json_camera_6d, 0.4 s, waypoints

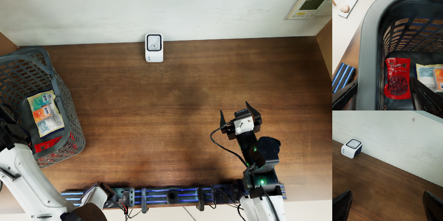R 231 -4 691, -19 -86 48, 91 -33 -24, 79. L -452 145 615, -54 43 73, -43 -88 20, 57. Camera 895, -1 -35 -94
{"right": {"position": [0.231, -0.004, 0.691], "rotation": [-0.366, -0.389, -0.845, 0.912, -0.332, -0.242], "gripper": 0.079}, "left": {"position": [-0.452, 0.145, 0.615], "rotation": [-0.730, 0.202, -0.653, -0.425, -0.882, 0.202], "gripper": 0.057}}

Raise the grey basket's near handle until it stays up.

{"right": {"position": [0.231, -0.005, 0.691], "rotation": [-0.365, -0.389, -0.846, 0.912, -0.331, -0.242], "gripper": 0.080}, "left": {"position": [-0.453, 0.138, 0.602], "rotation": [-0.729, 0.199, -0.655, -0.420, -0.885, 0.200], "gripper": 0.057}}
